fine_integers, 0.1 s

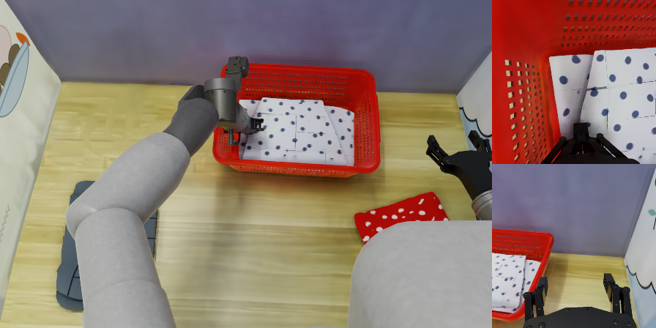R 462 -231 218, 95 14 -27, 14 -99 -2, 72. L 590 141 30, 33 -22 -92, -6 -98 21, 0. Camera 28 147 980, 45 0 -89, 0 -100 0
46202,-23091,21797,-24172,-1550,-18360,7240,59016,14074,3048,28805,-410,5005,0

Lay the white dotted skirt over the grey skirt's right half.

46203,-23092,21798,-24172,-1550,-18360,7240,59041,14160,3678,28876,-409,5021,1260
